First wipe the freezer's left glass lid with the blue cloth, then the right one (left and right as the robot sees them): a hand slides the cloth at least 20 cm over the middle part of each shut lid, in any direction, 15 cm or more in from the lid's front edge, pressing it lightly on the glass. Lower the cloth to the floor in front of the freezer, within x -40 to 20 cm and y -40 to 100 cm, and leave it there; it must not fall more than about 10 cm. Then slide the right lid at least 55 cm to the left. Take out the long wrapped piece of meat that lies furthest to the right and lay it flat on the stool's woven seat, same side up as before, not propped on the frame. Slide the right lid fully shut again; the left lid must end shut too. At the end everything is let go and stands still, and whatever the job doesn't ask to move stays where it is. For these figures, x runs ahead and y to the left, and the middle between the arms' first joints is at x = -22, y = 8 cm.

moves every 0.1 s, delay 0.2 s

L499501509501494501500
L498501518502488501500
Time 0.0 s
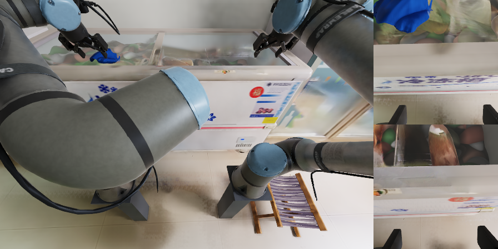C546 R583565415500588548600499502088 L402566410499588548600500502088

L498503534503478502500
L497503542504472502500
L497504549504467503500
L496504549504467503500
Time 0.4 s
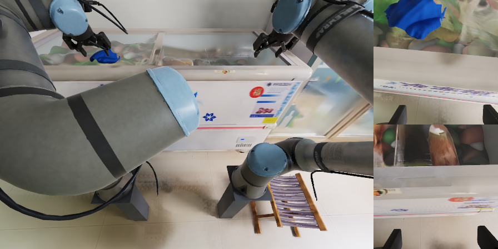C546 R583565415500588548600499502088 L402566418488586549598502520088

L497503550504467504500
L497503550505467503500
L497502550505467503500
L496502549505467503500
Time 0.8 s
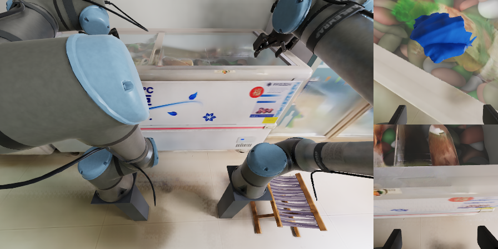C546 R583565415500588548600499502088 L400568436465583544581504558088

L497503548504467504500
L497504548504467504500
L498503540504474503500
L498502531503479502500
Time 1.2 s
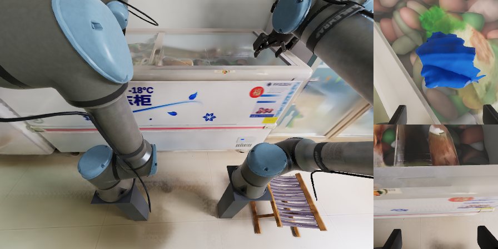C546 R583565415500588548600499502088 L399569453446579530551502586088

L499502515502490501500
L500501507500495500500
hold
hold
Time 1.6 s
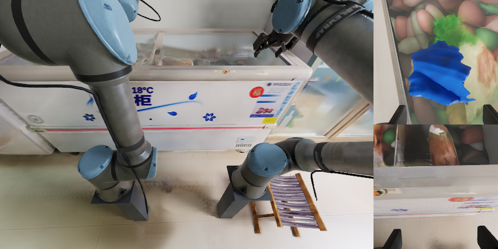C546 R583565415500588548600499502088 L398570463438577519529500596088

hold
hold
L491511503
L482522506
L473533507
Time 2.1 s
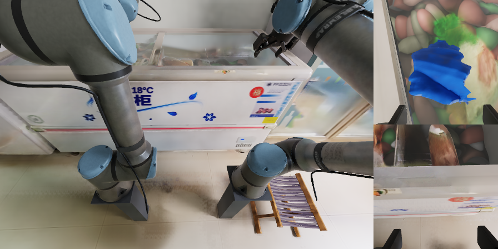C546 R583565415500588548600499502088 L398570463439577519529500596088

L472534507
L474531506
L478526506
L483521505
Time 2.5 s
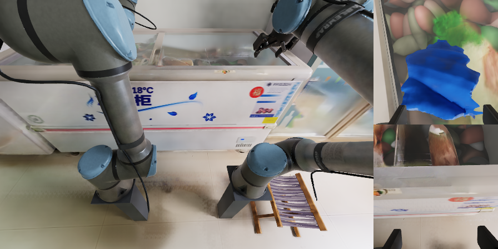C546 R583565415500588548600499502088 L390580466439577519529500596088

L485519504
L486518503
L486518503
L491511502
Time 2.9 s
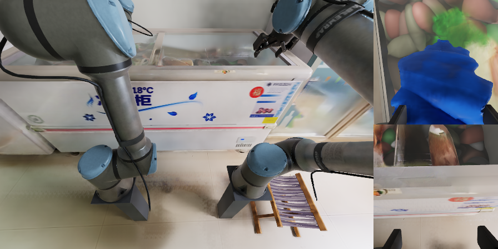C546 R583565415500588548600499502088 L383588467439577519529500596088

L496505501
L500501500500500500460
L500501500500500500460
L500501500500500500460
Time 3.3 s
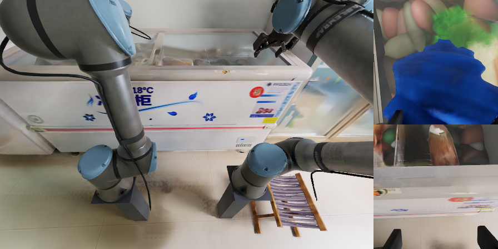C546 R583565415500588548600499502088 L381591468439577519529500596088

L500501500500500500460
L500501500500500500460
L500501500500500500460
L500501500500500500460
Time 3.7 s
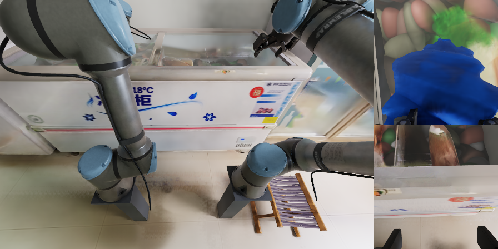C546 R583565415500588548600499502088 L381591468439577519529500596059

hold
L500484501500507500490
L500468503500513500490
L500450514500524500490
L501445525501528500490
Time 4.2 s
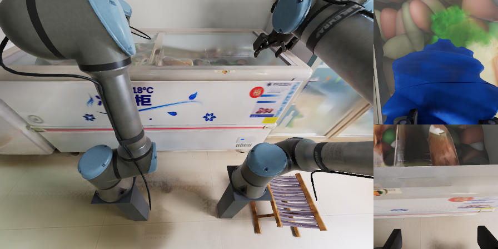C546 R583565415500588548600499502088 L381589468440577521533500594059

L502460548501532500490
L504478564501531500490
L504494577501531501490
L504496578501530501490
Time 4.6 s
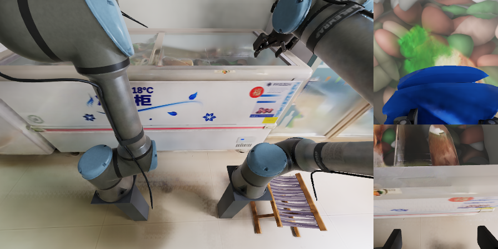C546 R583565415500588548600499502088 L381574480451577541564500577059

L504497578500530500490
L504496578500530500490
L501507564500529500490
L498517552501528500490
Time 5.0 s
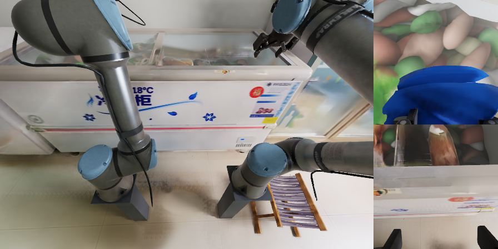C546 R583565415500588548600499502088 L383572508470577556588500547059

L492530514500517500490
L488534486500508500490
L486537464
L486532464
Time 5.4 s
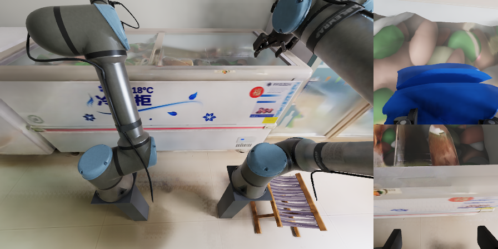C546 R583565415500588548600499502088 L382580522487577563598500520059

L488525471
L488517477
L493507488
L496504494
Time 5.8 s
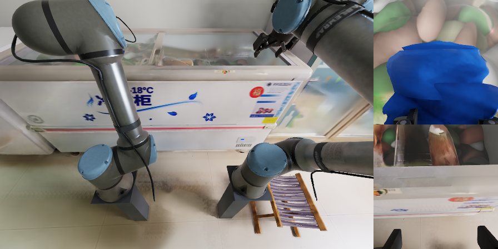C546 R583565415500588548600499502088 L378592510488577563598500520059

L499503498
L499503499
L499503499
L499503499
L499503499
L499503499
L486503496
L473503494
L456503492499501500490
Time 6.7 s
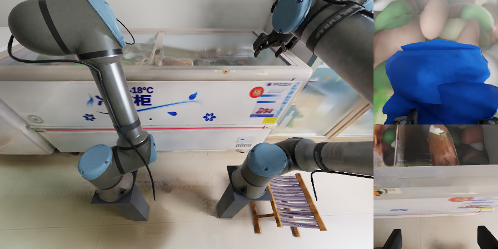C546 R583565415500588548600499502088 L376592509488576563598500520059

L451504492
L446504491499502500490
L446504491
L446504491499502500490
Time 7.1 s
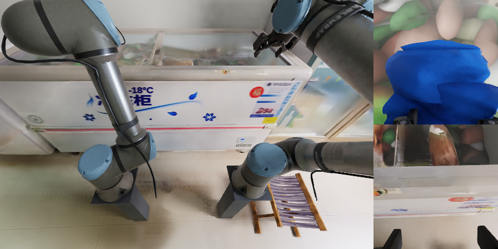C546 R583565415500588548600499502088 L362592506488576564598500518059

L446505491
L446505491499502500490
L446505491499502499490
L445505491
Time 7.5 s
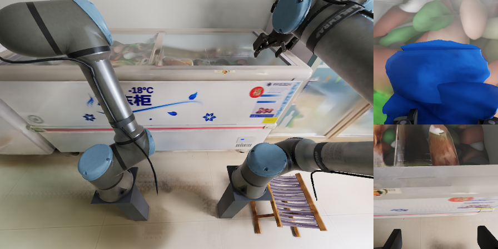C546 R583565415500588548600499502088 L343592503489576564599500516059

L446506491499502499490
L446506491
L446506490499502500490
L452506491
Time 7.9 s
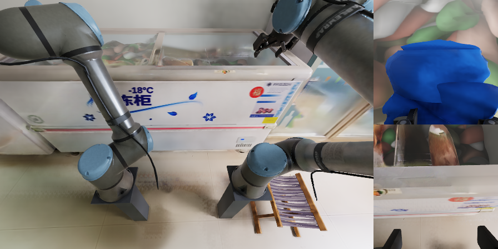C546 R583565415500588548600499502088 L324592501492576564599500513059

L458507492
L476507495
L488506496
L499506498
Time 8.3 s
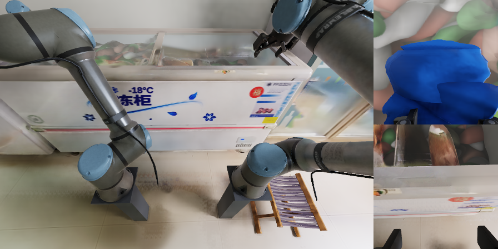C546 R583565415500588548600499502088 L308592499492576564599501511059

L499506498
L499506498
L499506498
L499505498
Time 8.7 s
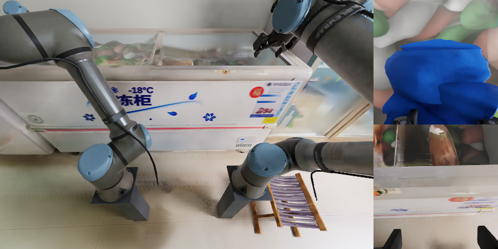C546 R583565415500588548600499502088 L307592498492576564599501511059

L499505498
L500490498
L500474498
L519460503
L538452509
L559457514
L563461515
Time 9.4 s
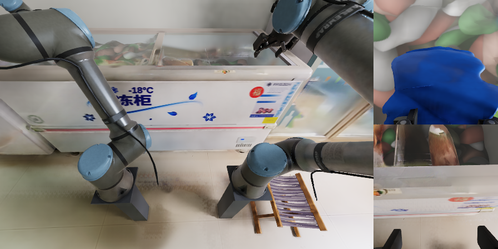C546 R583565415500588548600499502088 L310584498493577563599500512059

L568468517
L570473517
L574481519501499500490
L576486520
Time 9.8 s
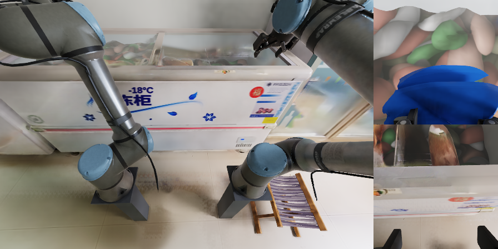C546 R583565415500588548600499502088 L332572504493577563599500512059

L577493522501497500490
L577494522
L577496522500497501490
L577496522500497501490
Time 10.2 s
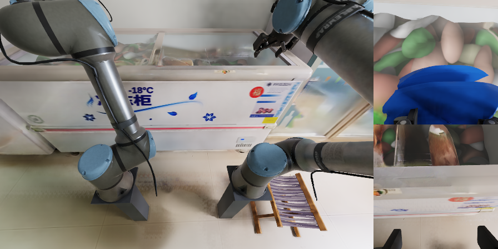C546 R583565415500588548600499502088 L359568512492577564599499514059

L577496522500497501490
L577498523500497500490
L576497523
L577498523501497500490
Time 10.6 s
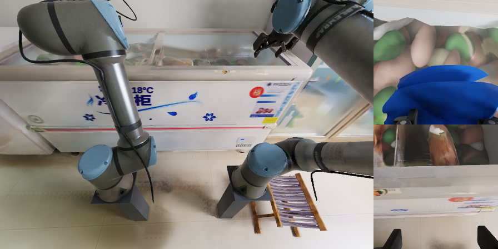C546 R583565415500588548600499502088 L387568520489577563598500518059

L577498522
L577499522500497500490
L576498522500497500490
L577498523500497500490
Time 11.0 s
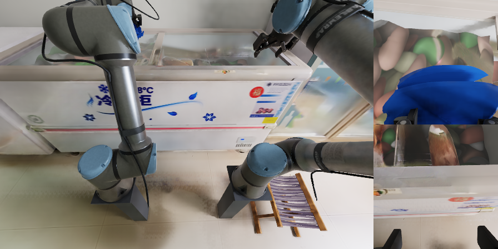C546 R583565415500588548600499502088 L415568528487577563598500521059

L577499522500497500490
L577500522
L575505515500497500490
L573508509
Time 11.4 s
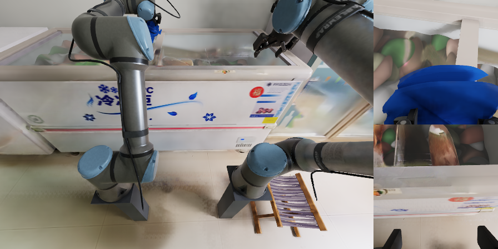C546 R583565415500588548600499502088 L442567536484577562597500524059

L568516497
L563520490
L558526482
L555526480
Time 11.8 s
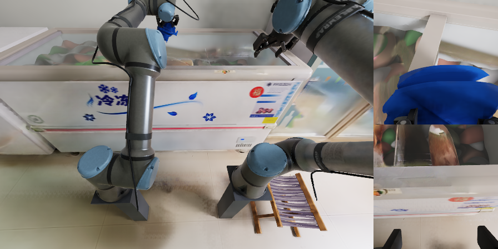C546 R583565415500588548600499502088 L467571538483577562597500526059

L554528478
L553523478
L549521480
L545518482
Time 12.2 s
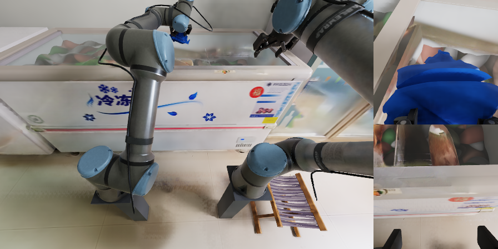C546 R583565415500588548600499502088 L487582531483577561596500526059

L536515486
L531513488
L517507493
L509505496
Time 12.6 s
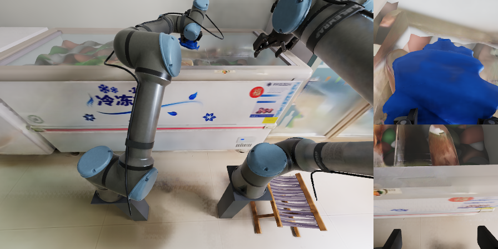C546 R583565415500588548600499502088 L502589525483577562596500526059

hold
hold
hold
L512501496500501500490
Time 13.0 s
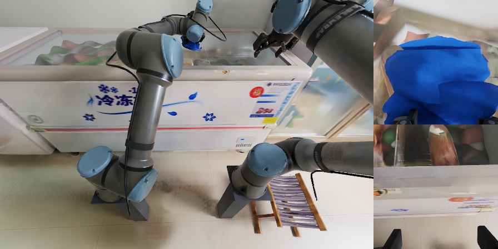C546 R583565415500588548600499502088 L506590524483577562597500526059

L525502492500502500490
L541503486500507500490
L548503483500510500490
L553503482500513500490
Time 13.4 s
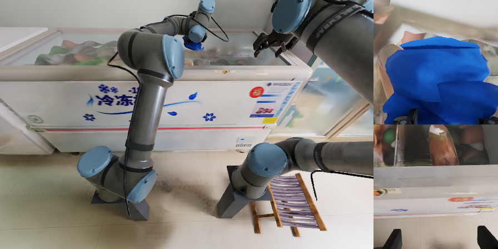C546 R583565415500588548600499502088 L511590522484576562597500525059

L554503480499512500490
L553503482499512500490
L553503481499512500490
L553503481499513500490
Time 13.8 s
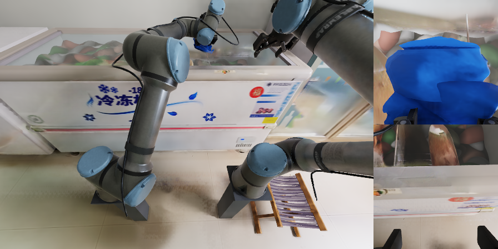C546 R583565415500588548600499502088 L528590516493576564599500511059

L553503481500513500490
L553503481500512500490
L553503481500512500490
L553503481499512500490
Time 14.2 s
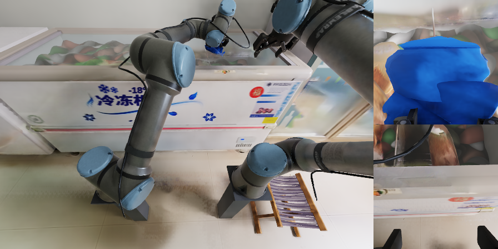C546 R583565415500588548600499502088 L546590510503576565600500496059

L552503481499513500490
L546503483499511500490
L540503485499509500490
L523503491499505500490
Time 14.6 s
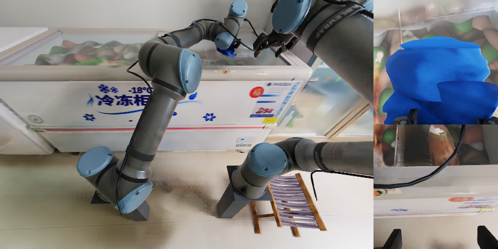C546 R583565415500588548600499502087 L565590503512576563598500481059

L511503496
L502502499
L501502499
L501502499
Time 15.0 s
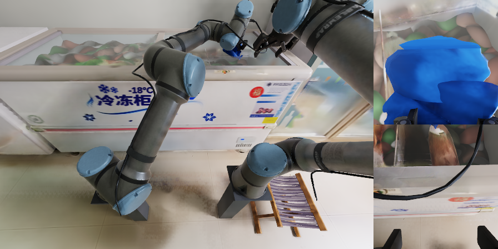C546 R583565415500588548600499502087 L572590501516577562597500475059

L501502499
L501502499
L501502499
R510500508498501497492 L500485498
R520501516495501495492 L500469498
R534501528492502491481 L492450486
R539502532490502490488 L485445474
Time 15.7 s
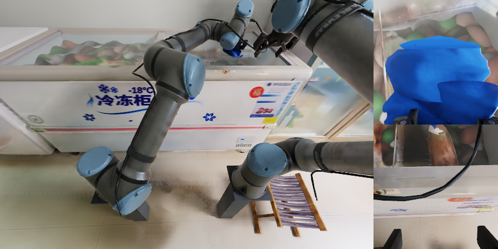C546 R584565416501589546600498502083 L572588500516577562597500475059

R543502535490503488477 L475445457
R542502534490503489487 L472445451499500500490
R542502535490503489476 L468460439497501501490
R542502535490503489487 L468472432494501502490
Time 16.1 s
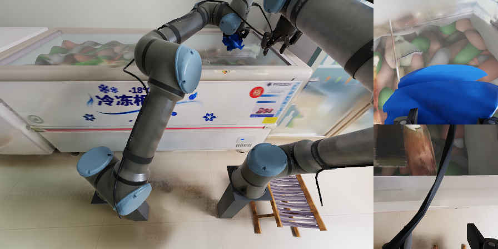C546 R598566428514592536599485500062 L566571491516577561597500475059

R543502535490503489476 L468488425492501502490
R543502534490503489487 L468491424491500502490
R543501534489503489477 L467496423491501502490
R542501534489503488487 L467496423491501502490
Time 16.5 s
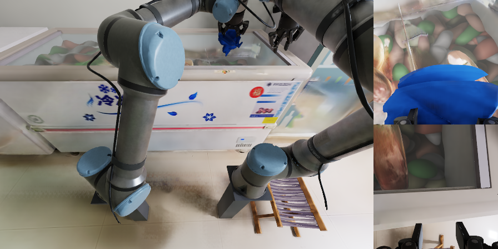C546 R613566440528593523596472499038 L555563467514582555597501474059

R542502535490503488477 L467496423491501502490
R542502535490503489487 L468496423491501502490
R540506534491502491482 L468498423490501502490
R537509532493502493493 L468500424490501502490
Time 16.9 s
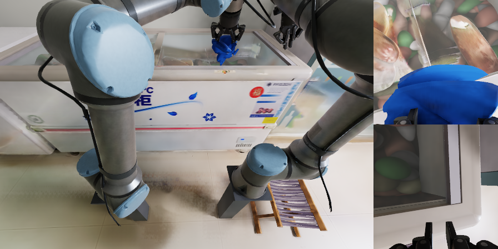C546 R628567453542590510591458500014 L543562439512589544596501473059

R532516529496501495492 L468509425491501502490
R529519527498501497500 L469516426491501502490
R525522525 L472533433492501502490
R523522524 L475544439493500502490
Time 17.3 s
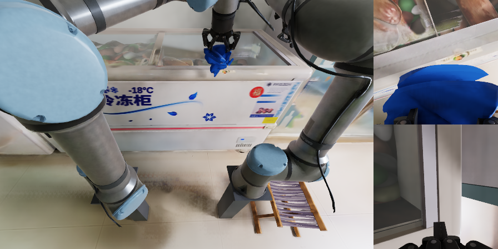C546 R641571464550587502587450502000 L531565412509594533596500472059

R514514515 L481560455495500501490
R507506507 L486567465496500501490
L493575480
L496577487
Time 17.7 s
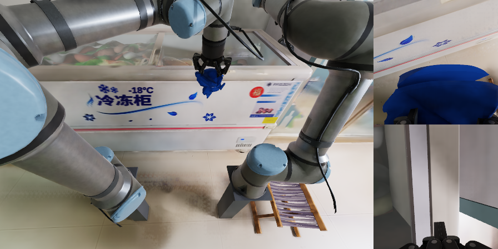C546 R648577471550587501587450502000 L523582392507597525596500472059

L499579495
L499580497
L500580498
L500580498
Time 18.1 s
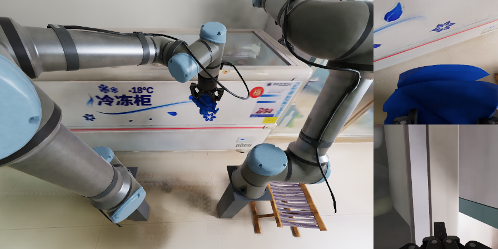C546 R648577471550587501587450502000 L521611387506597523596500472059

L501581499
L500580499
L500581499
L500580498
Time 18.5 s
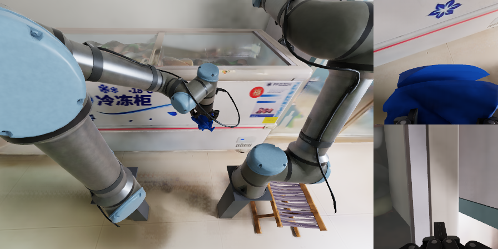C546 R648577471550587501587450502000 L521640387507597523596500472059

L501581499
L500581498
L500581499
L500581498
